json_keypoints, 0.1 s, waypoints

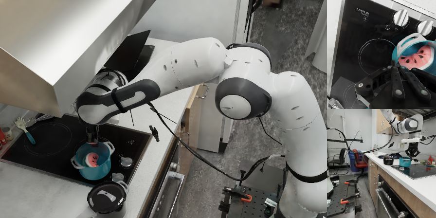R 684 -23 276, 1 0 -100, -34 94 0, 3. Camera 195 696 1176, 24 -71 -66, -95 -31 0
{"arm": {"points": [682.9, -23.5, 396.1, 687.6, -34.3, 276.1, 679.5, -12.3, 276.1]}}

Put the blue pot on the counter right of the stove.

{"arm": {"points": [680.7, -24.0, 432.8, 683.3, -33.4, 312.8, 676.5, -14.6, 312.8]}}
